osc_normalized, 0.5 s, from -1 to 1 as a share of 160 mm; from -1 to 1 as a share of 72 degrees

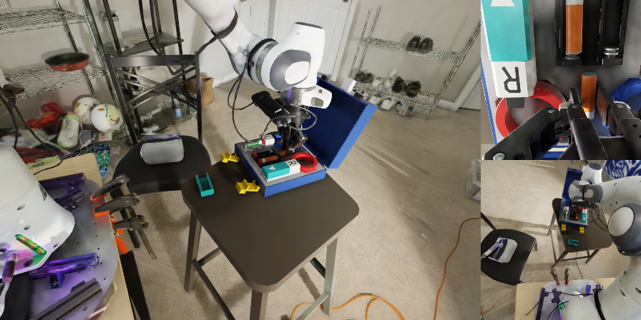R 666 -65 -5, 1 -1 -100, 16 99 -1, 22. Camera 223 -494 441, 41 65 -64, 86 -52 3

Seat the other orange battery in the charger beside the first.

[-0.003, -0.003, 0.001, -0.002, 0.001, 0.000, 0.99]
